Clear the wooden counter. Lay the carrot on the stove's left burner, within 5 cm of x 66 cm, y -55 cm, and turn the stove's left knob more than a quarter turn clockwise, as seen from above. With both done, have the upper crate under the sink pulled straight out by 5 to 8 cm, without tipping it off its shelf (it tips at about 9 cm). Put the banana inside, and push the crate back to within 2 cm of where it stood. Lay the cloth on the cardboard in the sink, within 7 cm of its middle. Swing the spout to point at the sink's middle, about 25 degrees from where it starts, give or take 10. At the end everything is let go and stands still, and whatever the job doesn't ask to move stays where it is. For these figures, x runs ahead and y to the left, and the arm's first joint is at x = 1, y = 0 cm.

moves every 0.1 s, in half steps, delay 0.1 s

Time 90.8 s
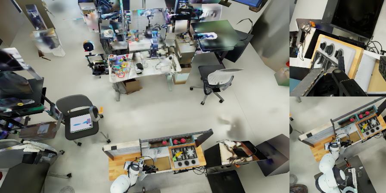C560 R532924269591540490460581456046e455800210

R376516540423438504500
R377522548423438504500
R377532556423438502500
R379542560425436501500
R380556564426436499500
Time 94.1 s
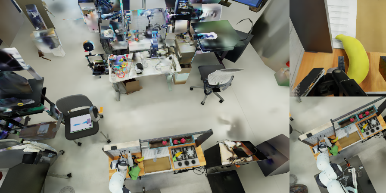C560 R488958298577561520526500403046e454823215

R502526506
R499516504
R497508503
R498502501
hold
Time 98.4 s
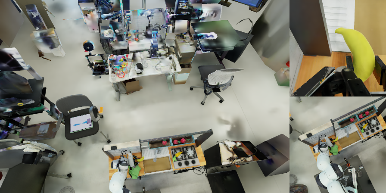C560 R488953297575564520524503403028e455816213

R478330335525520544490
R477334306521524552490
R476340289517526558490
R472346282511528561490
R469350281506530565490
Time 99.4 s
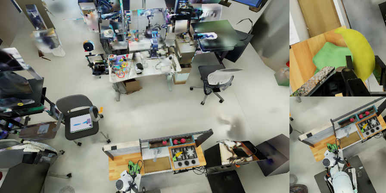C560 R481907250527595514480519404028e475756172

R491446427501510542490
R499464446503508537490
R505478458503508535490
R516490472504510532490
R523498480504512530490
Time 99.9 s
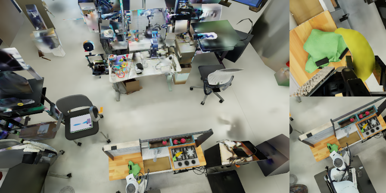C560 R482898243502599512466512407027e480750157

R525510492504512530490
R527518500502512531490
R538534515502514531490
R550550530500518534490
R575578545500524540490
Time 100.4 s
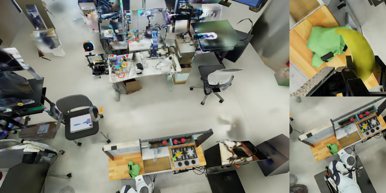C560 R490900243483597517453508412027e481752161

R599600554502528546490
R623622555503532547490
R637636552505534547490
R636646544502534546490
R631652540500532544490
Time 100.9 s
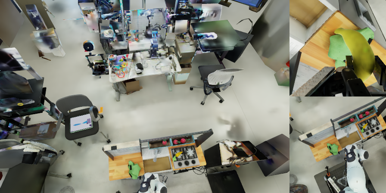C560 R510915251462589527435495425027e489763182

R622656534496530539490
R615658532493526536490
R602666528493522525490
R588672526494522519490
R567682520499520511490
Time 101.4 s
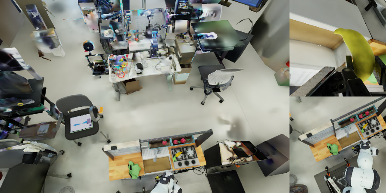C560 R536941254452581534424481438027e509790201

R549688516506518504490
R531690511514512498490
R523690507518508492490
R513670506518502492490
R506652506517496493490
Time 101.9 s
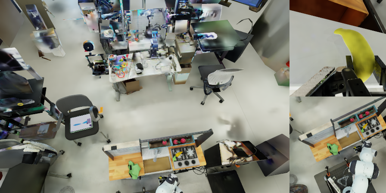C560 R545974254456579543418485445027e521818206

R502622512515492493490
R499602515513490496490
R494586519510490497490
R489578518508490499490
R485566519509494501490
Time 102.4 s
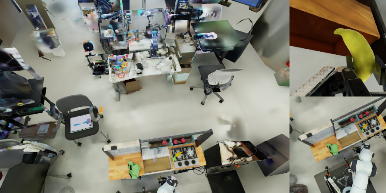C560 R545995253457577547421492439027e525839204

R482558516509496501490
R485538513507498502490
R491522511
R497508509
R497500509
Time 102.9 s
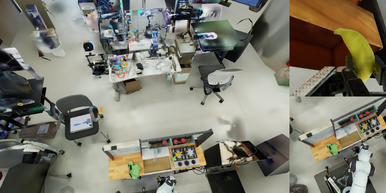C560 R543999255456576547423494437027e524848202

R496498508
R494498506
R494498502
R496500499
hold
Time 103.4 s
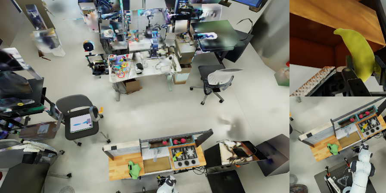C560 R543999256456575549422495438027e525849201

R497500497
R497500497
R497500497
R499500496
hold
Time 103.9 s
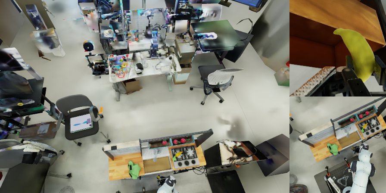C560 R543999256455575549422495437027e525849201

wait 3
R499500503501502504490
R499502504504506505490
R497506511509514510490
R497510518517522513490
R499516530525532517490
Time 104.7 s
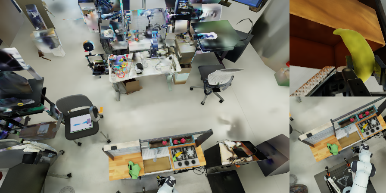C560 R542999256455574551421494439027e526850200

R502520537529538518490
R502524544529540518490
R503528547528540514490
R501528550523538512490
R500528552518536509490
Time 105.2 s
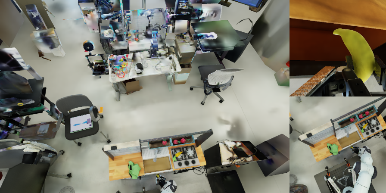C560 R541999261462562568410492457027e530856194

R499528549508534506490
R502530546499536503490
R505536534486536502490e456522525
R504538526477538501490e447516536
R502538512471532501490
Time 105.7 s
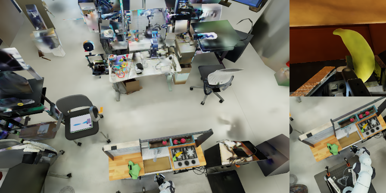C560 R541999267476560576403488478027e528862193

R497536505466528500490
R503534484464520499490
R507536462463514497490e447500538
R511534442462508493490e450494535
R512532427461504491490
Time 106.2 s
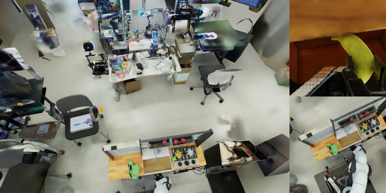C560 R541999269486573567401487493026e521862199

R511522425463498489490
R510510427463494491490
R506502439470492493490
R502494453475492495490
R500490468484496497490
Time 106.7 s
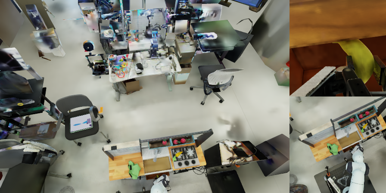C560 R542999259489585552401491493026e516862202

R501490477489498497490
R500490481491500499490
R501492483492500501490
R501492483492500501490
R501492483494500500490
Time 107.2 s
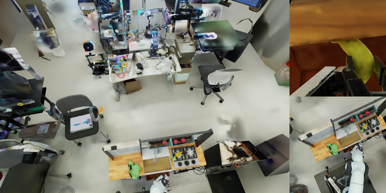C560 R542999257489587549401492491026e515860203

R500492487
R498494492
R497496499
hold
hold
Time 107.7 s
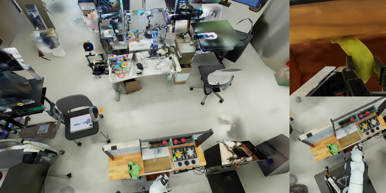C560 R542999255489588546401492491026e514859205

hold
hold
hold
hold
R494504502
R488506502
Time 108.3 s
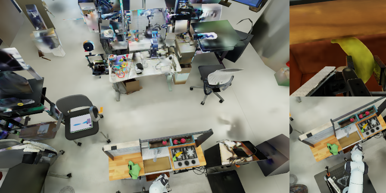C560 R542999255489588546401492492026e514858205

R470512504501500502490
R451518503501498504490
R434524503
R425528501501496504490
R425532497501496504490
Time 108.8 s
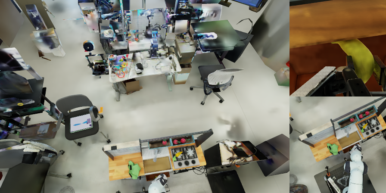C560 R536999256488588546401490494026e512859205

R426534492
R434534490503498501490e465526503
R437534489503498501490e463526503
R450530489
R461526491504496501490
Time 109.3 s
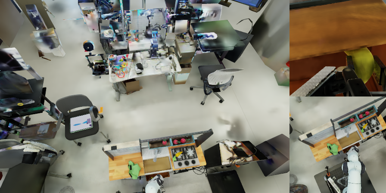C560 R524999254486588546401487495026e507861207

R480518496
R494512500504496499490e482512502
R501508502e482510502
R501506502
R497506503502498499514
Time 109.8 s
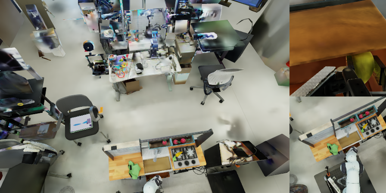C560 R521999253486588546401487494026e504863207

R494506502503498501514
R496508501503500501514
R498506501503500501508
R500506500e488506502
R501504504e488506502
